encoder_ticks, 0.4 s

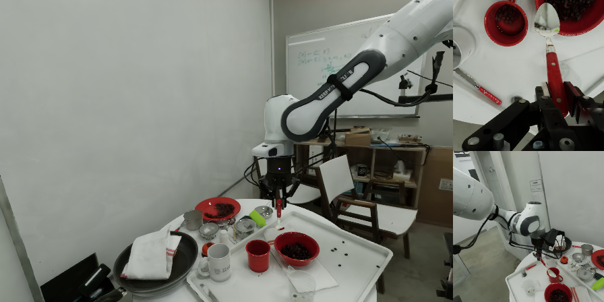R joints -36 36 32 -104 -16 131 -109, 631 -57 282, -4 12 -99, -93 -38 -1, 17. Camera 398 562 642, 55 -80 -25, -83 -55 -6
1641,2460,2408,860,1864,3544,803,17

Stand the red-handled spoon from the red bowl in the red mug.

1754,2580,2375,1044,1845,3483,861,0
